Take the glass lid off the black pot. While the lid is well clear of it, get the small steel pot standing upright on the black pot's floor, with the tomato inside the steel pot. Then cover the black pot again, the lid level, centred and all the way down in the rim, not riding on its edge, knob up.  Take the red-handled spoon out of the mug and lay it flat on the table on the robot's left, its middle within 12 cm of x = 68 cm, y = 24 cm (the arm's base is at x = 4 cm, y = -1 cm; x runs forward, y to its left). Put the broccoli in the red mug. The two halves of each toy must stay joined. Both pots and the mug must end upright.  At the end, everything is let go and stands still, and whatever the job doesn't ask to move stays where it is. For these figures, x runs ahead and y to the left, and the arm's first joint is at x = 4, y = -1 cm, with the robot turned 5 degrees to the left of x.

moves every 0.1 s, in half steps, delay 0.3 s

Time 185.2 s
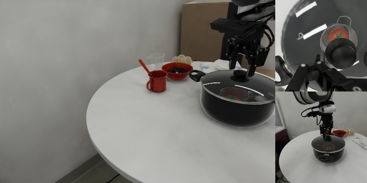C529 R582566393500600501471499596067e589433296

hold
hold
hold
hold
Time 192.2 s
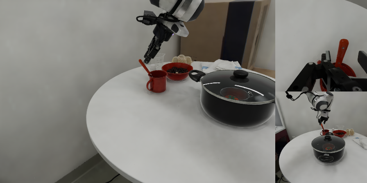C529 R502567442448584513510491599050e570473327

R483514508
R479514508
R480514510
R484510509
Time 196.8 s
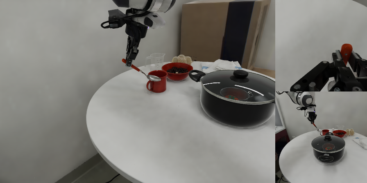C529 R484562416473596513486483598016e556461310

R502522426516492468490
R503520433516492471490
R501528437517492470490
R500536443520490470490
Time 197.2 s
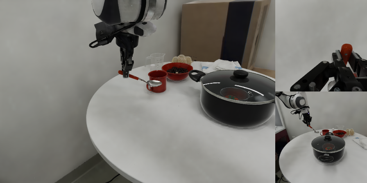C529 R482569404488598515476482595016e550458302

R497538452519490471490
R496550461520488470490
R496560471520488470490
R496560481521488472490
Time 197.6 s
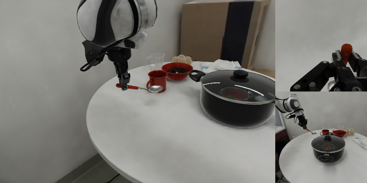C529 R481577391504598519465483592016e543460295

R496562491520490473490
R494556502519490476490
R491546512519490478490
R490534517518492481490
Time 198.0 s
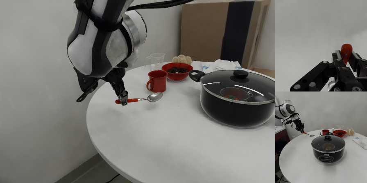C529 R481588384516596524456485589016e537465291

R488516521516494485490
R488508521514496489490
R488502521514498492490
R491500522512500493490
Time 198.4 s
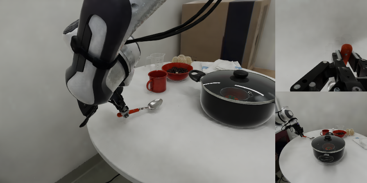C529 R481596383522593528451486586016e533471289

R490500520512500493490
R492500519511500494490
R489500518512498496490
R490502517512498496490
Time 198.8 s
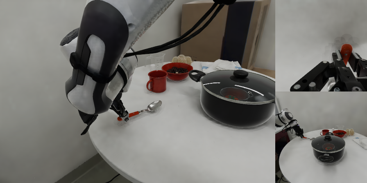C529 R481600383524592529450486585016e531475289

R489496518512498496490
R489492518512500496490
R489490516512500499490
R489490516512500499490
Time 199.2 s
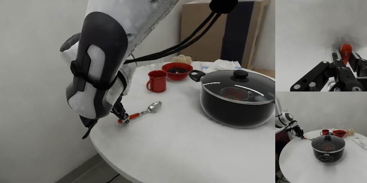C529 R481602383526592530449486585016e530476289

R491490514512500499490
R491490514512500499523
R491490514509500498523
R491492512506500501523
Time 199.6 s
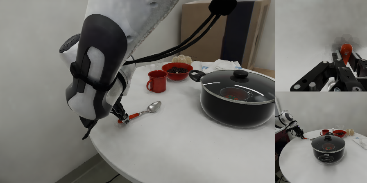C529 R481602384526591531449486585016e530477289

R493494508503500500514
R498496504501500502506
hold
hold
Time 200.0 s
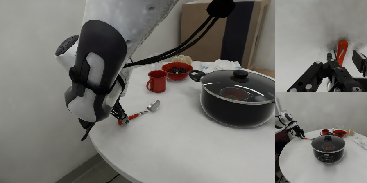C529 R480601385527590534449483584039e529478288

hold
hold
hold
hold
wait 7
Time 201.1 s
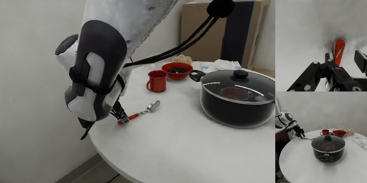C529 R480601386526590535449482584039e530476288

hold
R503464500497496500500
R507430502496492501500
R540402517488482501500
R575386531481474502500
R600404538480472503508
R607430537480474503508
R600456528480474503505
R570476510482478503500
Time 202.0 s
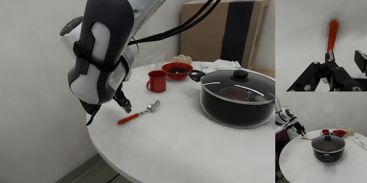C529 R486588392523591533442485580041e535469290

R563480508485478504500
R564480512485478504500
R573476521485476504500
R563476518485480504500
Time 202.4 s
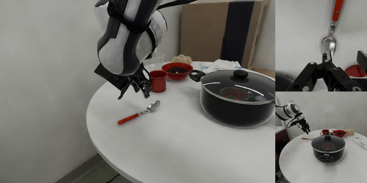C529 R500583398519594529435490575047e543459295

R567474523485480504507
R567472523485478504507
R573472525484478505500
R560478518486482505500
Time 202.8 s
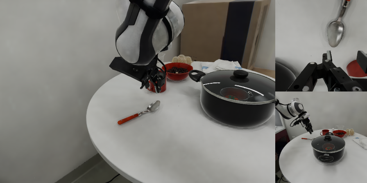C529 R511580402516595525429494570049e550456299

R563478521485482506500
R564478520483480508500
R571476525482478506500
R560478518485482506500
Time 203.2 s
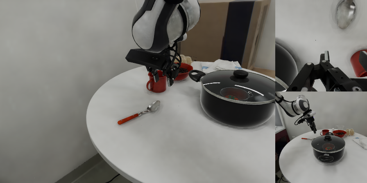C529 R521577408514597522423497563054e557453304

R563478518484482505506
R563476518481480504506
R571476522481478504500
R557478520484482505500
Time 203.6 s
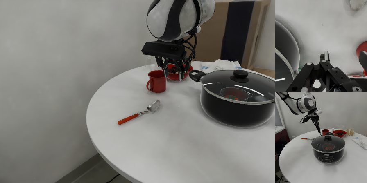C529 R532575413511598519417498556055e564451307

R559476526484484505500
R560476528482482506500
R565476531482480506500
R553478528484482505500
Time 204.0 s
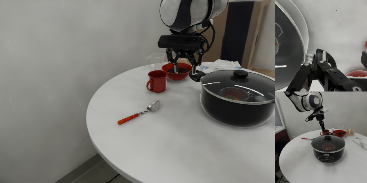C529 R543572417509599514413501549060e570450310

R557480530484482505507
R557480533482480506507
R563482538480478507505
R551488535485482506500
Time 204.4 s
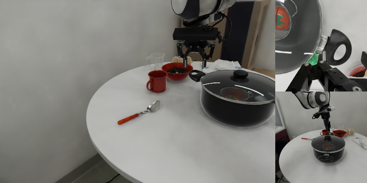C529 R554569422507599509409503542062e575450313

R554500539485482506500
R558512542483480508500
R565520547482478506500
R549520543485482506500
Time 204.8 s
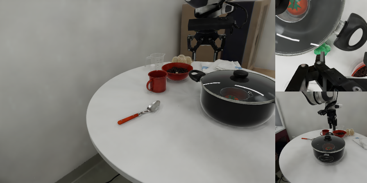C529 R565565426506600503406504534067e580451316

R535548537485482506507
R517572530483480508507
R508588524483478508505
R504580522486482508500
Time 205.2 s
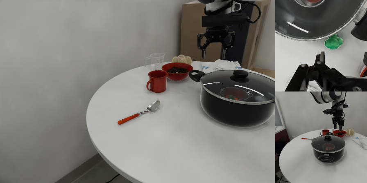C529 R575566431505600498404505526069e584456321

R502574519488484507500
R496560515488486507500
R491550512489488506500
R490542510490490507500
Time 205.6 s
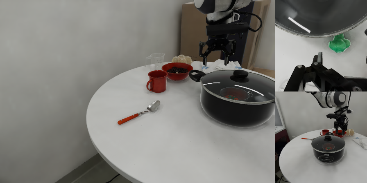C529 R578577432505600493402506518074e585464327

R489538508492490506500
R490532507492492506500
R492530506492492506500
R494528505492492506500
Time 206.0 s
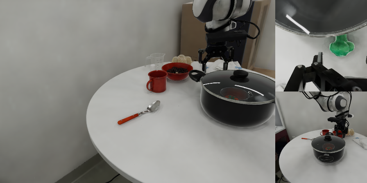C529 R578583433505599490401506513074e586469330

R494528505492492506500
R495526504492494506500
R494522505492494506500
R494516505495496506500
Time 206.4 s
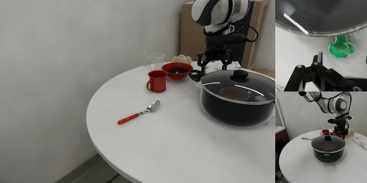C529 R577587433505599489401506511074e586472331

R494512505495496506500
R494508502495496506500
R494508502495496506500
R494508502495498506500
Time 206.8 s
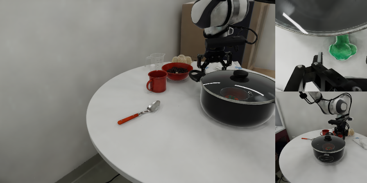C529 R578588433505599488401506510074e586474332

R495508504496498505500
R495508504
R497504502
hold
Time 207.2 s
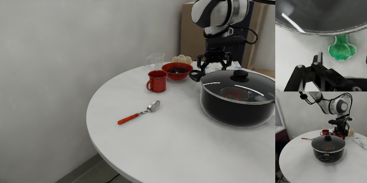C529 R577589433503599486400504509074e586475332

hold
hold
hold
hold
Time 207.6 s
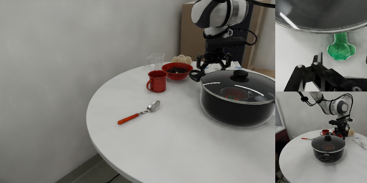C529 R577590434502599486400503508074e586477333

hold
R502514496
R502526493
R502536493
R502538493
R502536499
R501530502
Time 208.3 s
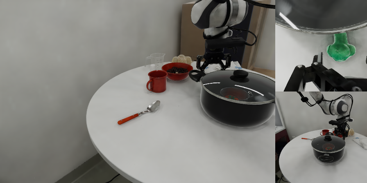C529 R577592433502599485400503508074e586478333

R501526504
R501524504
R501524504
R501520504
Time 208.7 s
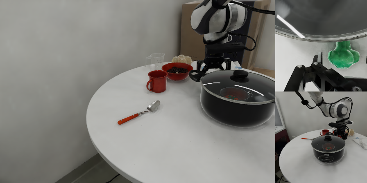C529 R577595432502599484400503508074e586479334

R499516506
R499510506
R499508506
R500506507
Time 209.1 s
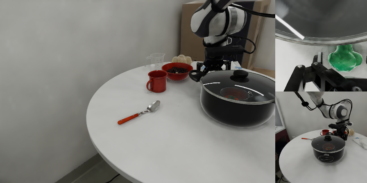C529 R577598431502599484400504508074e586480334

R500506507
R500506503
R500504500
hold
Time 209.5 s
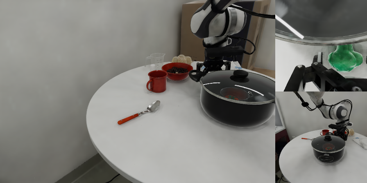C529 R577598432502599485400503508074e586481334

hold
hold
hold
hold
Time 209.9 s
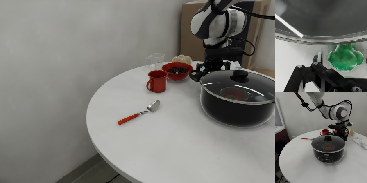C529 R577599432502599486400503508074e586481334

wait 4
R500498497500500500460
R500498497500500500460
R500498497500500500460
R499496498500500500460
R500498497500500500460
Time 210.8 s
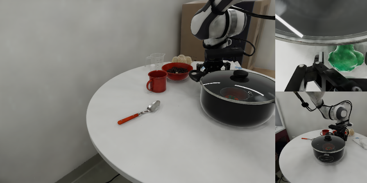C529 R577599432502599486400503508062e586481334

R500498500500500500460
R500498500500500500460
hold
hold
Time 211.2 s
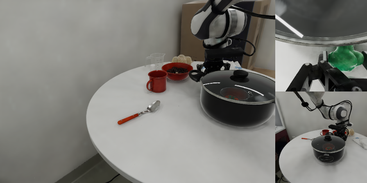C529 R577599432502599486400503508059e586480334

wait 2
R504482509499506498490
R512464519499512498490
R522464526499528498490
R533470531499544498490
R540482530498554497490
R544492529496558498490
R541500529495560496490
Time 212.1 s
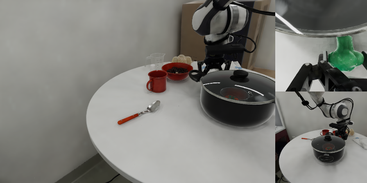C529 R579594435499599487401502517059e588480334

R543506531496560495490
R539514529496560495490
R535518527496560495490
R530518520496560495490
